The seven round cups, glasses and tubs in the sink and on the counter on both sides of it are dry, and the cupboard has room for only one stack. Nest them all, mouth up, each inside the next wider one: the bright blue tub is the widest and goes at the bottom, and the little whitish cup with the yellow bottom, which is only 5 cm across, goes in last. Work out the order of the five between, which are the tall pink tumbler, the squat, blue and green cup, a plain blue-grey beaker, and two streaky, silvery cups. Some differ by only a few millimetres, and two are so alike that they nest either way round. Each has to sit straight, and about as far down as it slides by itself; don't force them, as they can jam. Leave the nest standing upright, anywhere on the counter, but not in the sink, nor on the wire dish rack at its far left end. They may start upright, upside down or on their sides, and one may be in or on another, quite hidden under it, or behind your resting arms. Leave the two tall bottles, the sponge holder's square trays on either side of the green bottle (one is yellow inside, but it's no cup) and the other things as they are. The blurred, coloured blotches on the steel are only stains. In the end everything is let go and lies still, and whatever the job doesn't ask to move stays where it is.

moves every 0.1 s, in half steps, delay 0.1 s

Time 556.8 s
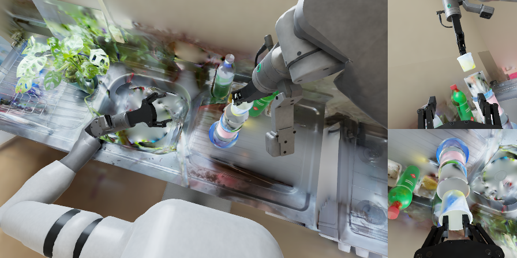C572 R530612303495598521403500476022e586546233 L478629308589455508525535410069e382638234

R500520498498500502515e495492493
R504518499500500498515
R502522498500500500515
R500524498500500500515
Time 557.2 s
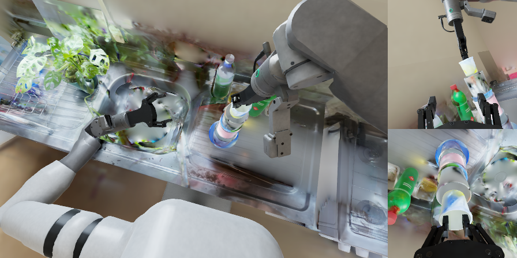C572 R530615303494598520403499476022e587546233 L478629308589455508525535410069e382638234

R500524498500500500515
R498524498500500500515
R498524498498500502515
R500522498498500502515
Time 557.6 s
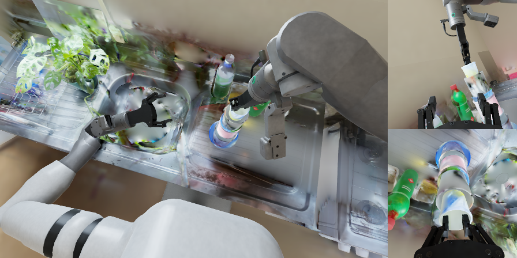C572 R530620303494598520403499476022e588548234 L478629308589455508525535410069e382638234

R500520500500500500515e500500500
R500518500500500500515e498498500
R502516500500500498515
R500514498500500500515
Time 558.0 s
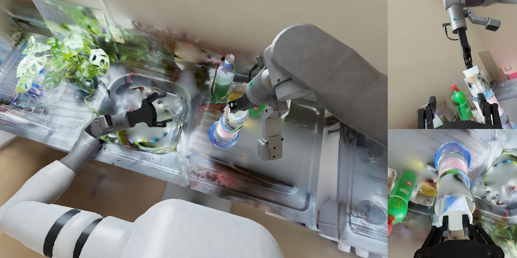C572 R530623303494598520403499476022e588549235 L478629308589455508525535410069e382638234

R498514498500500500515
R500510498500500500515
R500508500500500500515
R500510500498500502515
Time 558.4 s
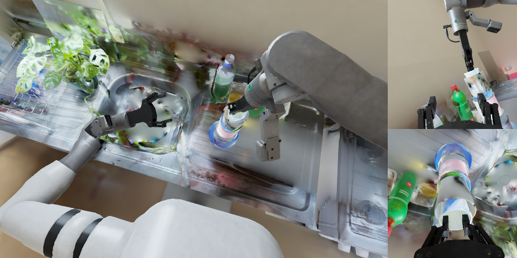C572 R530626303494598520403500476022e588549235 L478629308589455508525535410069e382638234

R500510500498500502515
R500510500500500500515
R500510498500500500515
R498510498500500500515
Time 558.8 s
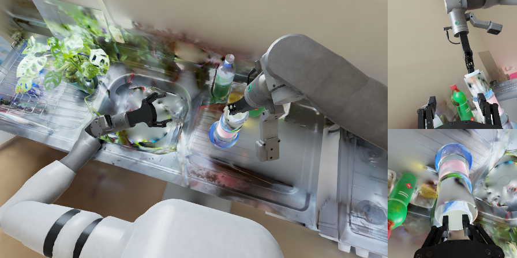C572 R530627303494598520403499476022e589550236 L478629308589455508525535410069e382638234

R500510498500500500515
R500508498500500500515
R500508500500500500515
R500508500500500500515
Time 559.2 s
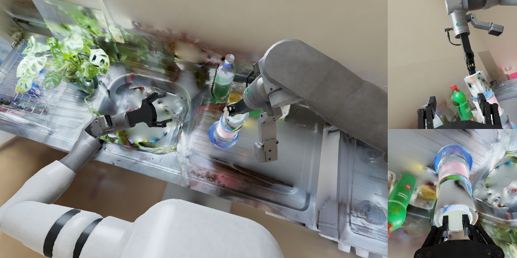C572 R530629303494598520403499476022e589551236 L478629308589455508525535410069e382638234

R498510498498500502515
R498510500500500502515e509514506
R500508500500500500496
R500504498
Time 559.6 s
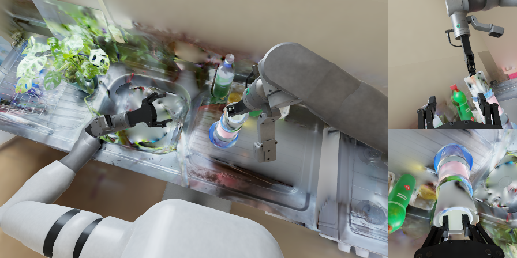C572 R530630303494598520403499476022e590552237 L478629308589455508525535410069e382638234

hold
hold
hold
hold
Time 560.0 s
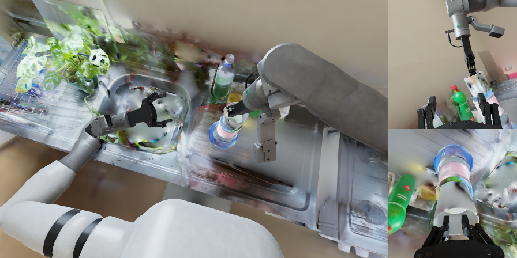C572 R530630303494598520403499476020e590552237 L478629308589455508525535410069e382638234

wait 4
R500488500
R502476498
R502468500
R500470500
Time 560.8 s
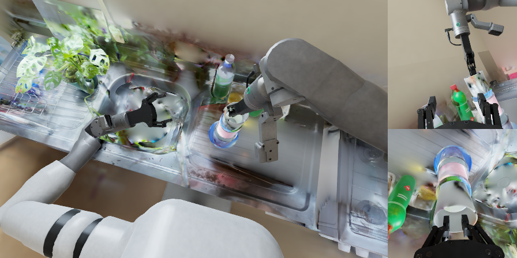C572 R530628302494598519403499476020e590551236 L478629308589455508525535410069e382638234

R500470502
R502470500
R502468500
R502474500
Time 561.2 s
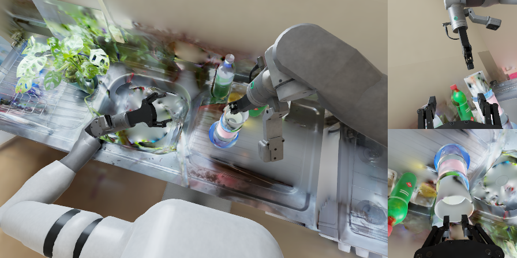C572 R530622302494598519403498476020e589549234 L478629308589455508525535410069e382638234

R502474500502500500540
R504472497502500500540
R504468497502500500540
R503468495500500500522e486476480
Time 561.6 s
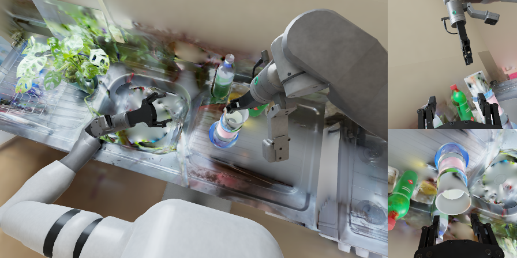C572 R530617301493598520403498476057e588547232 L478629308589455508525535410069e382638234

R504478497500500500510e487480484
R504490501
hold
hold
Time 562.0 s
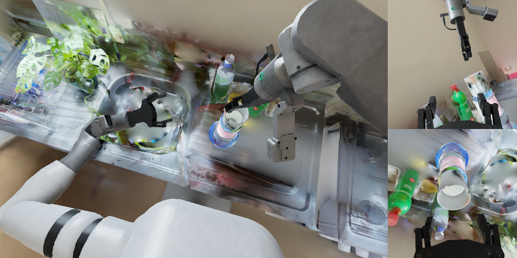C572 R530614301493598520403498475072e586544230 L478629308589455508525535410069e382638234

hold
hold
hold
hold
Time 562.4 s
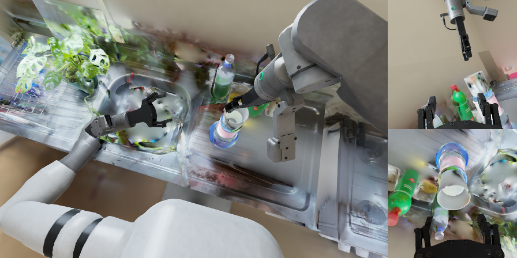C572 R530614301493598520403498476072e586544229 L478629308589455508525535410069e382638234

hold
hold
hold
hold
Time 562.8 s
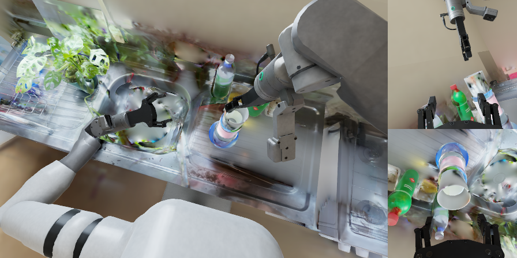C572 R530613301493598520403498476072e586544229 L478629308589455508525535410069e382638234

hold
hold
hold
hold
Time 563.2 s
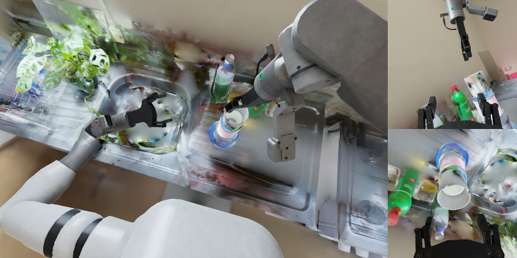C572 R530613301493598520403498476072e586544229 L478629308589455508525535410069e382638234

done
